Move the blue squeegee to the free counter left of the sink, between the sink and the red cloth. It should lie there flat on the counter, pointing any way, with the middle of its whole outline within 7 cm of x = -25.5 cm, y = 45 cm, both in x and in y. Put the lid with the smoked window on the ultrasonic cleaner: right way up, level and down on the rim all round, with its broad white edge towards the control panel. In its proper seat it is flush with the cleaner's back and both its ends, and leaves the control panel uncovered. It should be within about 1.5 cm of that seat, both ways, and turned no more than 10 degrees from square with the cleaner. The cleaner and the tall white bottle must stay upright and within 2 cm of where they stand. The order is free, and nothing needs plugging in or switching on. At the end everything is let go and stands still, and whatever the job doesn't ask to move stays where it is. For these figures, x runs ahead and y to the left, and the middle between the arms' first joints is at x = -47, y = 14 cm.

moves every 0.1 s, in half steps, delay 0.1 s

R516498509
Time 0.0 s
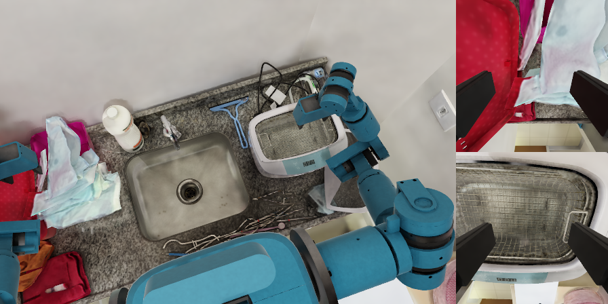C572 R561765357498600501594502535072e597748329 L357750310502600500594498533072e350732265

R536492525504502499500
R564486541508502501500e583472509 L504498499
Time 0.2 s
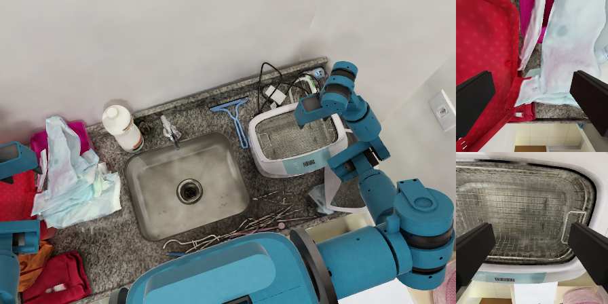C572 R563765359497600502594502535072e602747330 L357750310502600500594498533072e350732265

R583482553510502501500e608462506
R598482560511504499500
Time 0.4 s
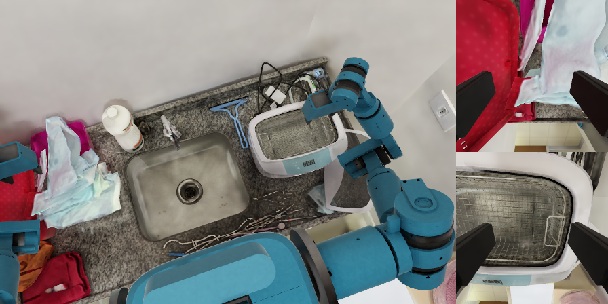C572 R572763364496600505594502535072e611744330 L357750310502600500594498533072e350732265

R600482561510506501500
R585482549508504501500
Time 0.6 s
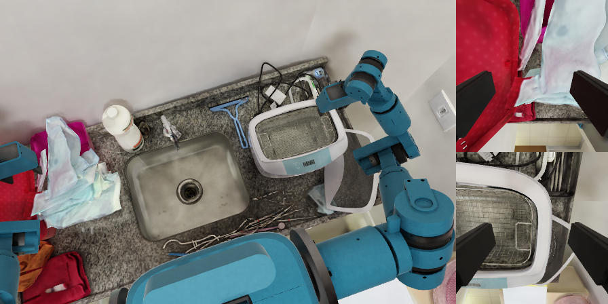C572 R581762370495600508594502535072e620741329 L357750310502600500594498533072e350732265

R571484541506504500500
R552488532506504500500
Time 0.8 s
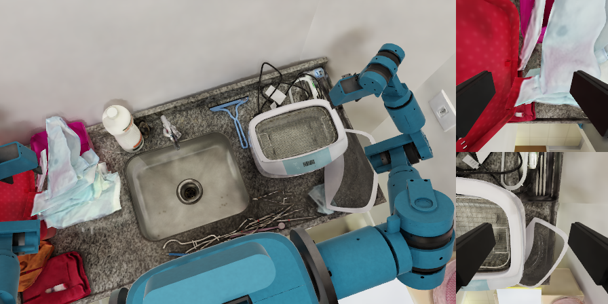C572 R589761374495599510594502534072e625739328 L357750310502600500594498533072e350732265

R539490523506502500500e540478492
R521494513e528482497
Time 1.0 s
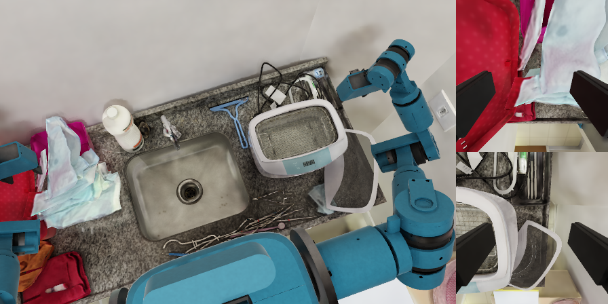C572 R592760377494599512594502533072e629737327 L357750310502600500594498533072e350732265

R513494506
R505494504
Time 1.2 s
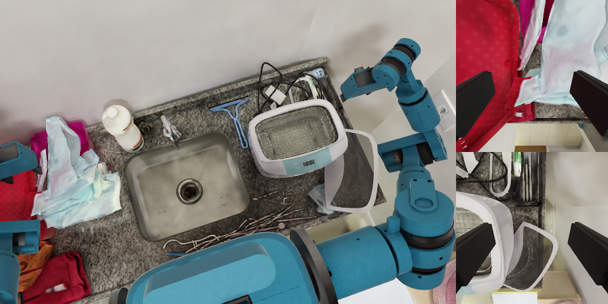C572 R594760378495599512595501532072e631736327 L357750310502600500594498533072e350732265

R503494503
R503496505
R503498503
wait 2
R505498510507502504500
R508496520516502509500
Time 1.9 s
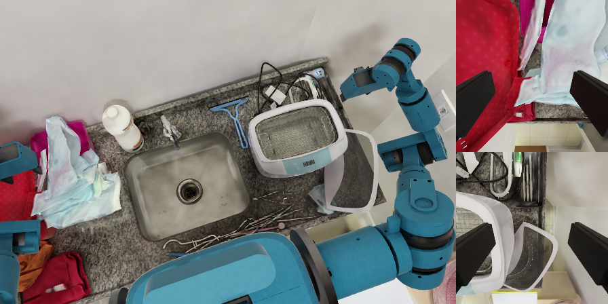C572 R594760379493599515595502532072e632737326 L357750310502600500594498533072e350732265

R517494531527504515500
R524492542535504520500
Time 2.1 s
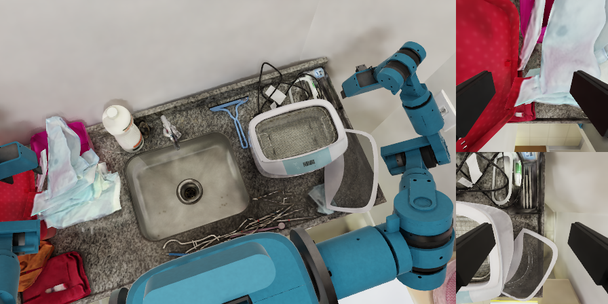C572 R595759383487596525595504531072e636739321 L357750310502600500594498533072e350732265

R530494544539506523500e572514410
R531494546540508526500e570514397
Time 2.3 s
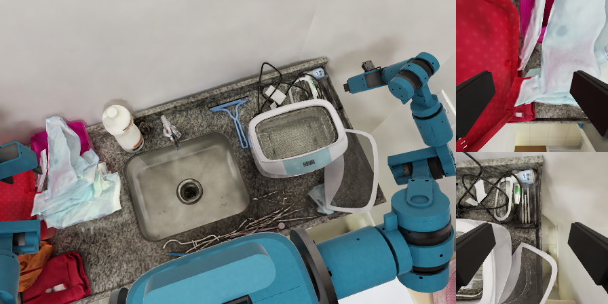C572 R597758389479589540595509531072e643741312 L357750310502600500594498533072e350732265

R540504532537512521500
R539510523539516522500
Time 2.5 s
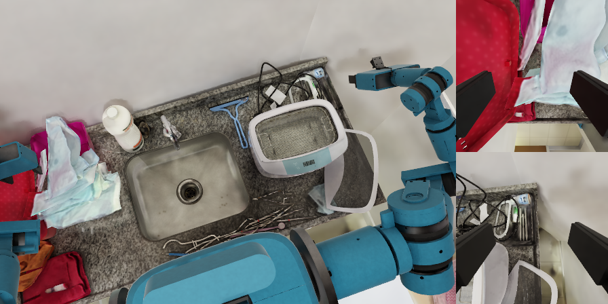C572 R602757394474579555595512528072e647744300 L357750310502600500594498533072e350732265

R539524504536522518500e515544360
R540534492532528517500e502540355
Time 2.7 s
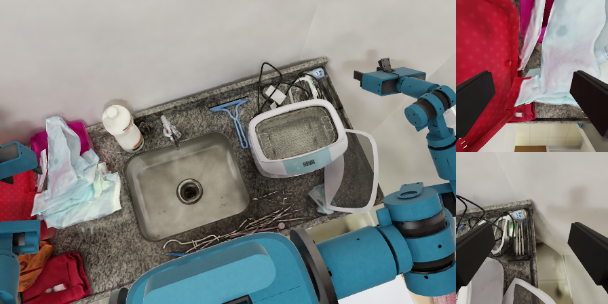C572 R606758396473567569596516521072e648750286 L357750310502600500594498533072e350732265

R544544477529530514500
R546546469529536514500
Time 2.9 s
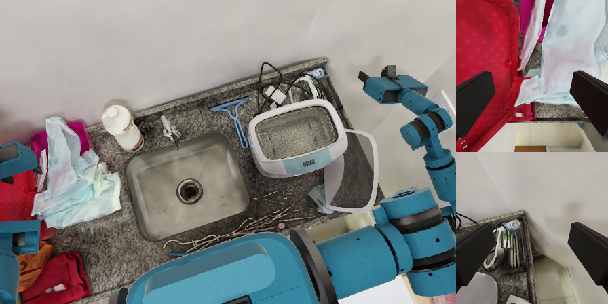C572 R611761394479556580598518513072e644756271 L357750310502600500594498533072e350732265

R544556458525540515500e398562358
R544560451523542514500e381548370
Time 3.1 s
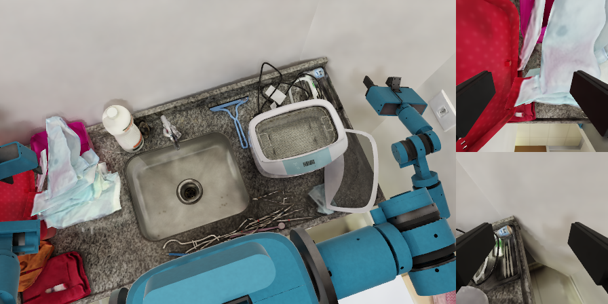C572 R616766390489546588597523500072e633763256 L357750310502600500594498533072e350732265

R546566439520538517500
R549572428519536525500
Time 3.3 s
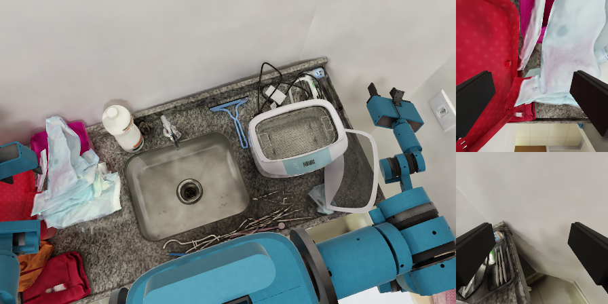C572 R622772385500537593595529488072e619767243 L357750310502600500594498533072e350732265

R548566425510514533500
R541562423504492539500e601426401
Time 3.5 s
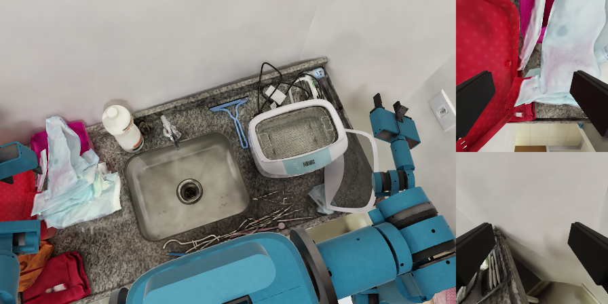C572 R625780377502533594589543483072e615765231 L357750310502600500594498533072e350732265

R535540438496478532500
R522526454490466524500
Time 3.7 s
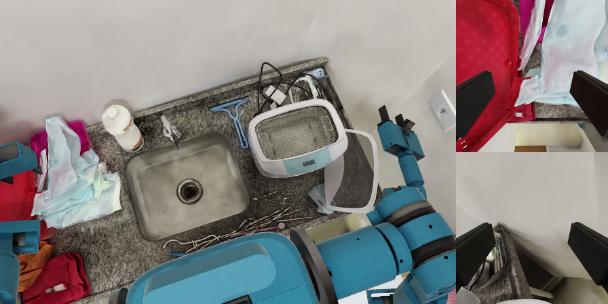C572 R630784370491532594583555489072e631753224 L357750310502600500594498533072e350732265

R513512466494464519500
R511516468491466516500
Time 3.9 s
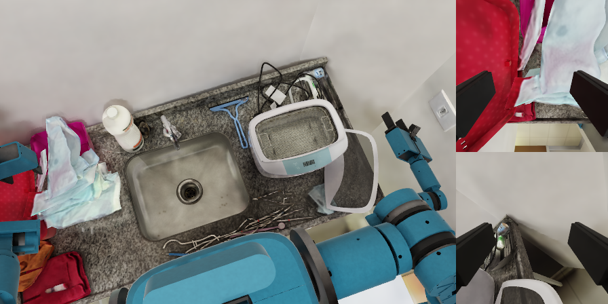C572 R631784367476531592578562500072e653737226 L357750310502600500594498533072e350732265

R507512473492466516500
R508510475493468515500
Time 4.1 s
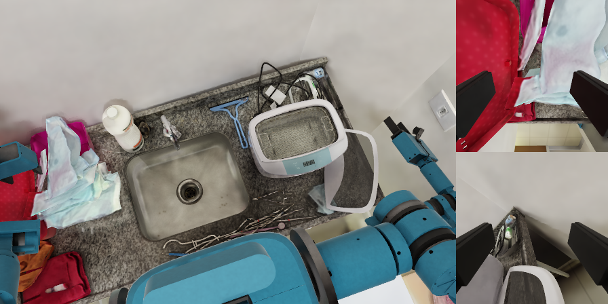C572 R631784364462530587572569508072e668721235 L357750310502600500594498533072e350732265

R508510475492470512500
R505510479494472513500
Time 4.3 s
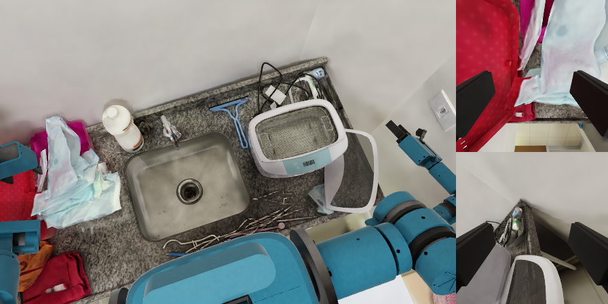C572 R632785361451530582567573514072e676710245 L357750310502600500594498533072e350732265

R505508485497480509500
R505504491498486506500e510482546
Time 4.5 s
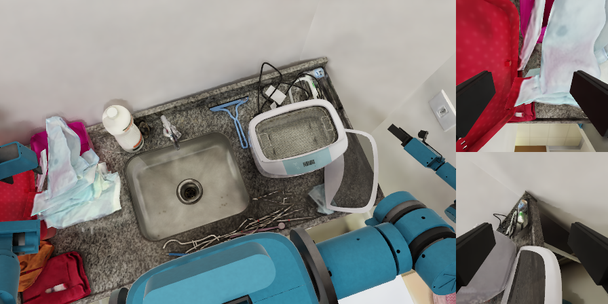C572 R633786359443528577562576518072e678706252 L357750310502600500594498533072e350732265

R501502496499492504500e506488527
hold
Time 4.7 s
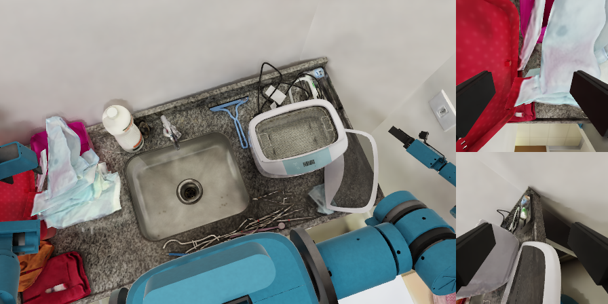C572 R633786359439528575560577520072e679705255 L357750310502600500594498533072e350732265

hold
hold
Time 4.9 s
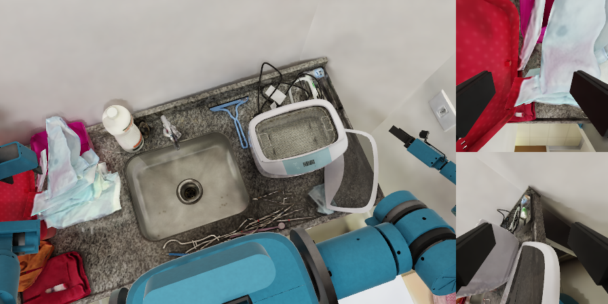C572 R633786359439528575560577520072e679705256 L357750310502600500594498533072e350732265

hold
R500508500497500508500
R499518497494502517500
R498532499490502528492
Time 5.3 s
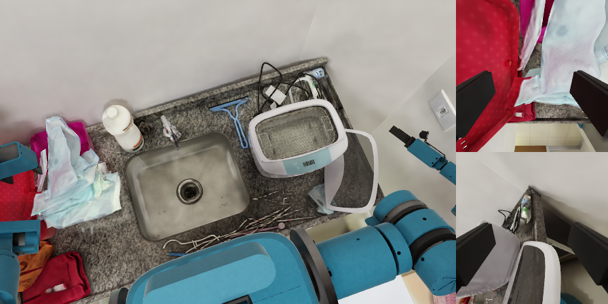C572 R633788359438525574555581518072e678708257 L357750310502600500594498533072e350732265

R498542499487502538492
R498546499488502542490
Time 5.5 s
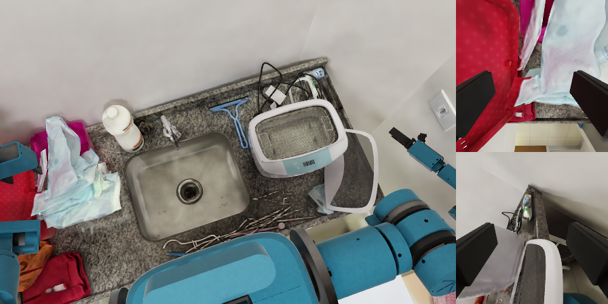C572 R633792358435520574542590513066e675716259 L357750310502600500594498533072e350732265

R496550499487504546492
R492550499485502544491
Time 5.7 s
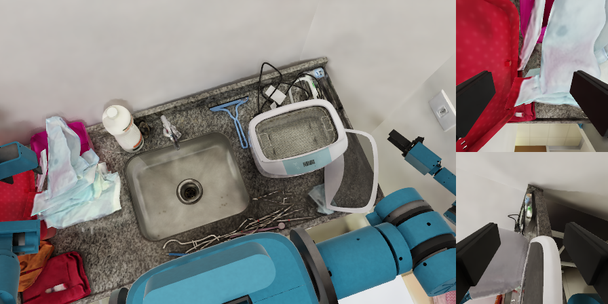C572 R633797358434511574525596508060e670726262 L357750310502600500594498533072e350732265

R487548500486498542493
R470536496490490528494
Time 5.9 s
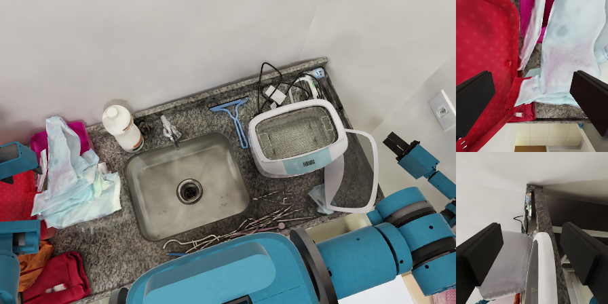C572 R632802357432504573508600502055e663735265 L357750310502600500594498533072e350732265

R453522495495480515500
R454510493497478508500
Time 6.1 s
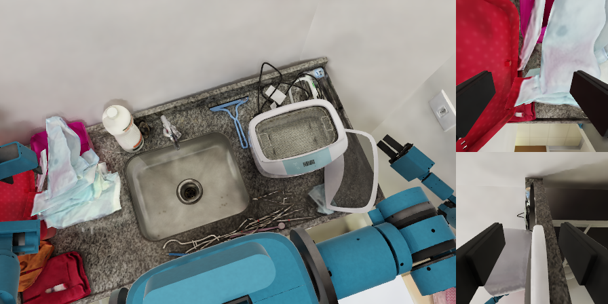C572 R626805356426501568501600500052e658742269 L357750310502600500594498533072e350732265

R456506494499478502500
R463502496500482500500
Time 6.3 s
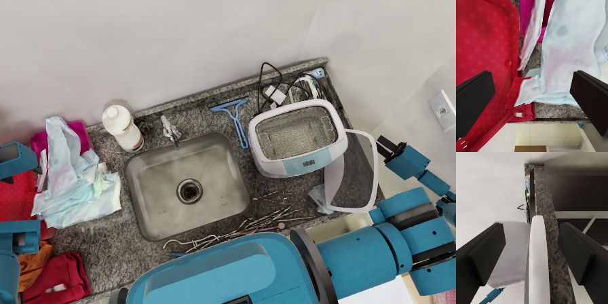C572 R622805355421501561501600500052e656744273 L357750310502600500594498533072e350732265

R471500499501486498500
R485498499500492500460
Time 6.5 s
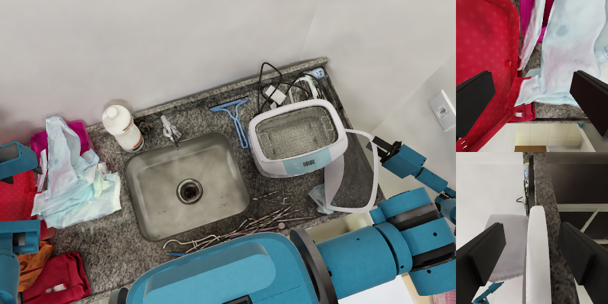C572 R618806355418501557501600500052e654745275 L357750310502600500594498533072e350732265

R497500501500500500460
R500500500500500500462
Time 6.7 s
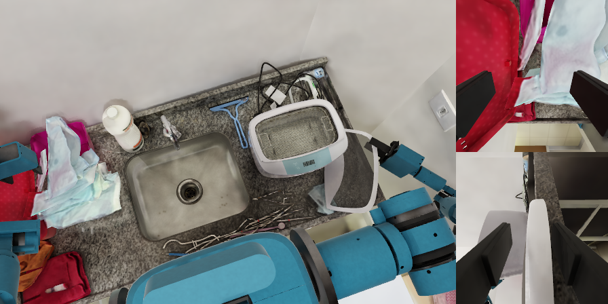C572 R618806355417501556501600500023e654745276 L357750310502600500594498533072e350732265

R501498498502500501478
R499502502503500499489
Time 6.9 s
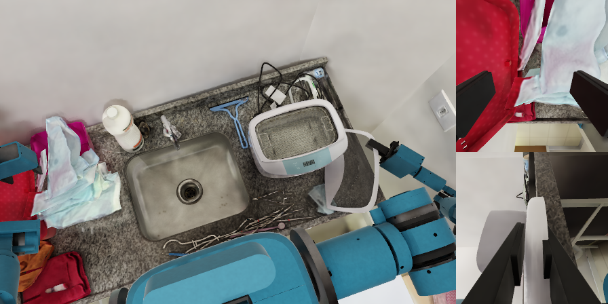C572 R618805355417500556500600499012e654745276 L357750310502600500594498533072e350732265

R500502500503500499489
R502500501503500499489
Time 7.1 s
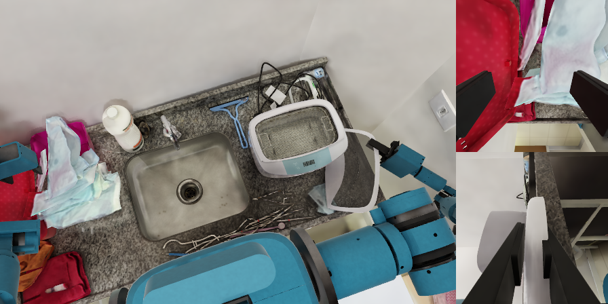C572 R618805355417500556500600500012e654745276 L357750310502600500594498533072e350732265

hold
hold
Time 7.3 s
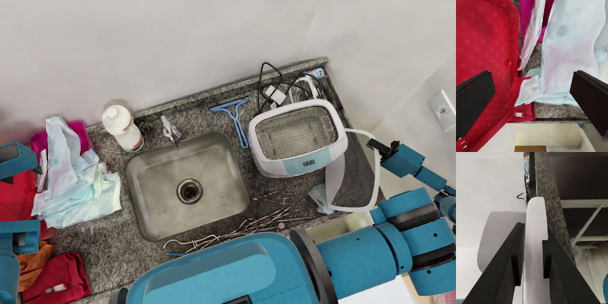C572 R618805355417500556500600500012e654745276 L357750310502600500594498533072e350732265

hold
hold
R508486490500502506490
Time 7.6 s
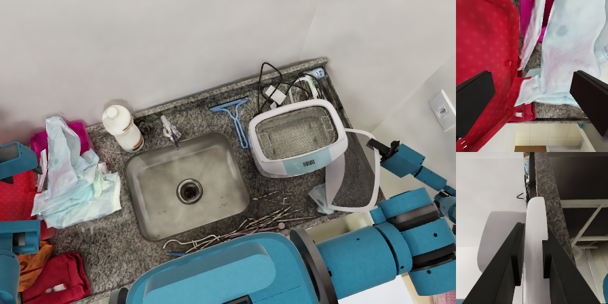C572 R618805355417500556500600500012e654745276 L357750310502600500594498533072e350732265

R515472480501506515490
R522460472499508521490 Le474488489
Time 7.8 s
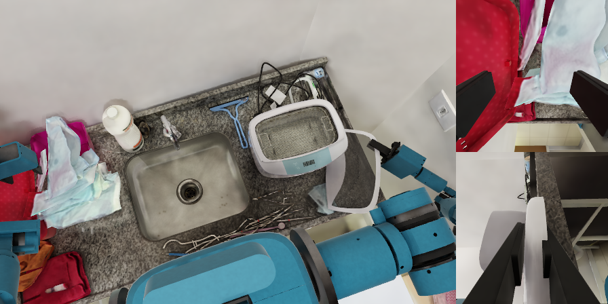C572 R620802353418496557495600500011e655745274 L357750310502600500594498533072e349732265

R524452466498508525491 Le465482486
R528438459498512518492 L515494499499502496500
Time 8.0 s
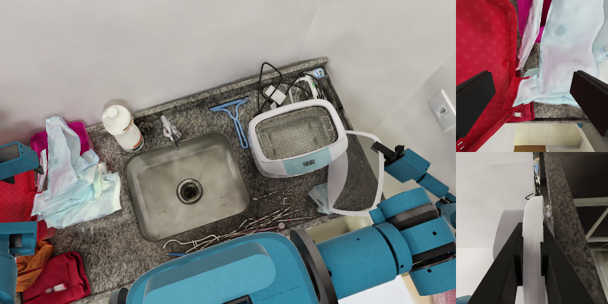C572 R622798349421489560486599501010e657743269 L357750310502600500594498533072e348731264

R529428457498516506492 L542490501502504488500
R536414449497516503492 L546490501503502486500e484488497
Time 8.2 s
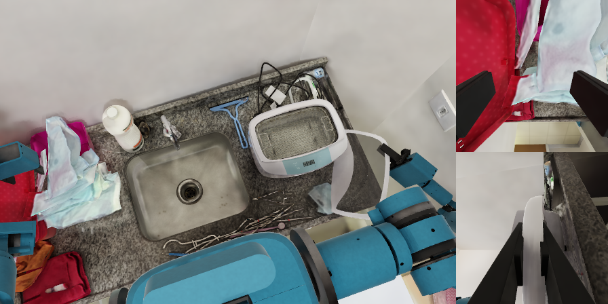C572 R624790345425487565484599502010e664734262 L361749310506600501595494532072e348731264

R539408446497518503492 L546490501503502486500e475484492
R533404446497518501492 L540488499503504486500
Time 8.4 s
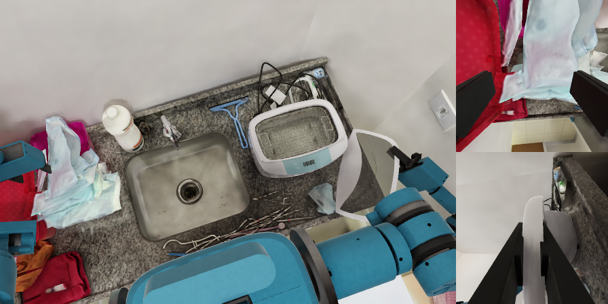C572 R628780339430486570484599503010e671722255 L366748310511599502594489531072e348731265

R525400445497516501492 L545488498501504485500
R493400451497506501492 L561486499500504481495e490490499
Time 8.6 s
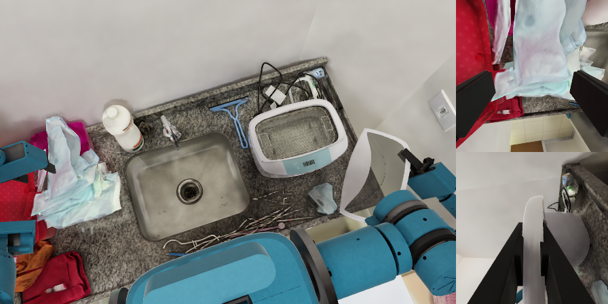C572 R631768334435486575484599505010e676709250 L371746311516599502594484529072e348730265

R465404459497496501492 L574482499501506477495e486490497
R435414474497488503492 L577480496502506475500
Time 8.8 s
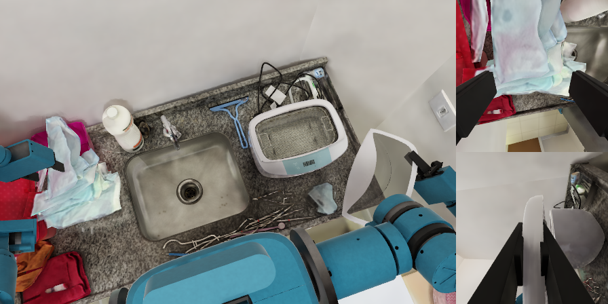C572 R627757330434486574485599505010e680697249 L378745311525597503593476527069e349730266

R414428486497482501492 L581478498503504473500
R403440495497476501492 L583478496502506475500
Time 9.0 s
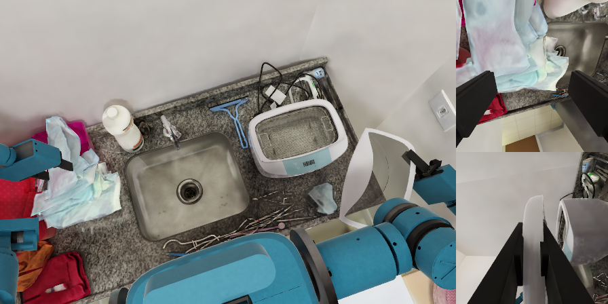C572 R618749328429487569485599503010e682689252 L387742312534594504591466525068e352731267

R399448500497472501492 L583480496502506475500e509506503
R395456505499472502492e504482539 L583480496503506473495e509508499
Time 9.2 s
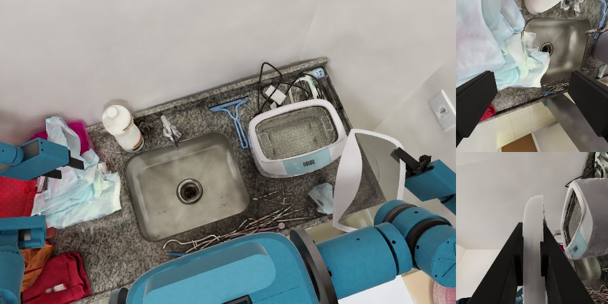C572 R606744328422487562484599501010e683684257 L397739312543590505587457522068e354733268

R392462508499472502492e503498537 L580480493500506475495
R391462512499470502492 L583478492500506475500
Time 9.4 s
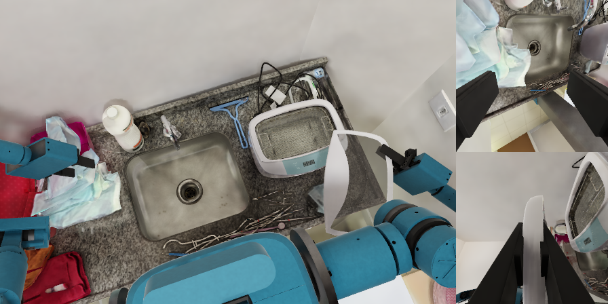C572 R594740329416487553485599499010e683683262 L405738312551586505584449519064e358734269

R390464514499468502492 L583478492502506475500
R392468513499468502492 L583478492500506475500
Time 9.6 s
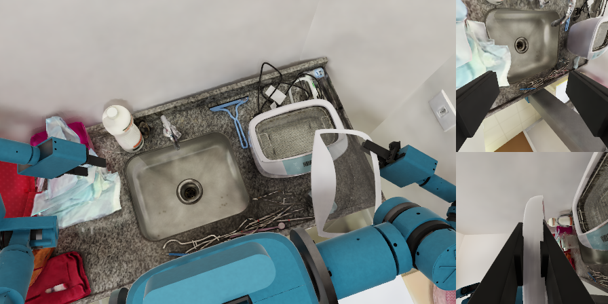C572 R582736331410487542484599497010e683685267 L413735312559580506579441517064e362737270

R395468511499468502492 L585478492500508475500
R399470511501468503492 L585478492500508475494
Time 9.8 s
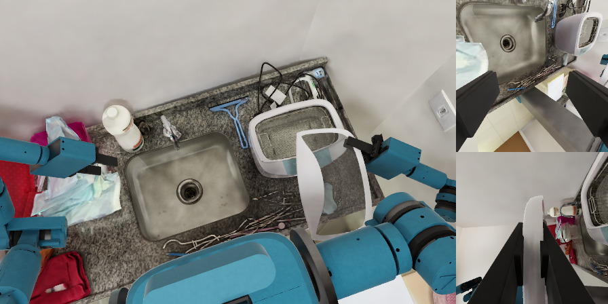C572 R570733331406488530485599494010e682690272 L422733313567574505573434514064e367739270

R404472510501468503492 L583478492500508475494
R408474509501468503492 L583478492500506475500
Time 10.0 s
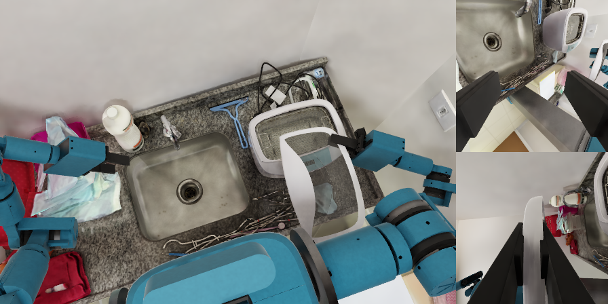C572 R559731332402488518486599491010e680698277 L431731313573568504567427511059e373742270

R411476508504466501492 L583476490501506473500
R410480506502464501492 L583476490501508473500
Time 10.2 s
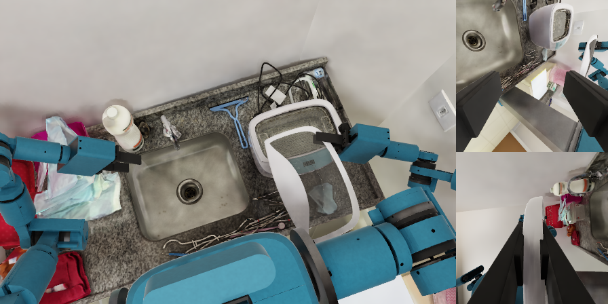C572 R549728332401487505487599490010e676706284 L440728313580560504559420509059e379745270

R408482503501462503492 L583478490500508475500
R408486499501456503492 L582478489500508475495e523518489
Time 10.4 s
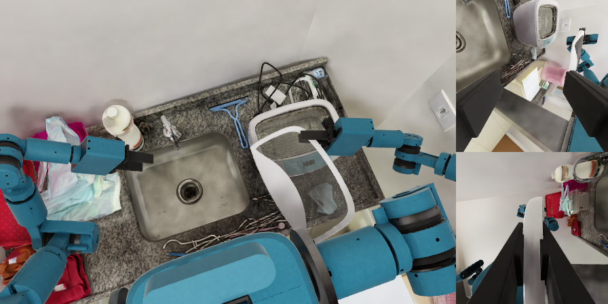C572 R539727332401487490488599488010e669715294 L449726313585552503552415506059e384748269

R408490497502452501492 L582476489498510474495e511518485
R416496493502452501492 L573482489499508478500
